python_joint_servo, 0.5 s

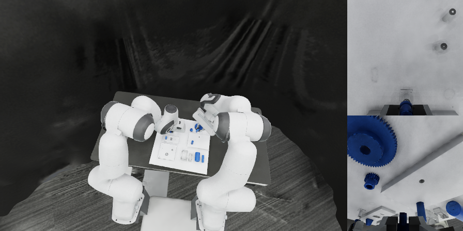R joints -6 28 6 -121 32 112 71, 452 -154 85, -49 52 -70, -73 -68 0, 11. L joints -15 23 -9 -139 10 161 17, 438 40 48, 0 0 -100, -9 -100 0, 12. Camera -155 -14 1215, 53 3 -85, 10 -100 2
right.servo_j([-0.096, 0.485, 0.107, -2.120, 0.552, 1.950, 1.234])
right.gripper.move(0.011)
left.servo_j([-0.257, 0.398, -0.159, -2.421, 0.181, 2.805, 0.294])
left.gripper.move(0.012)

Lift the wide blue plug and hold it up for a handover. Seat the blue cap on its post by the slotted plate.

right.servo_j([-0.096, 0.484, 0.106, -2.119, 0.550, 1.944, 1.234])
right.gripper.move(0.000)
left.servo_j([-0.271, 0.440, -0.144, -2.408, 0.197, 2.833, 0.280])
left.gripper.move(0.000)
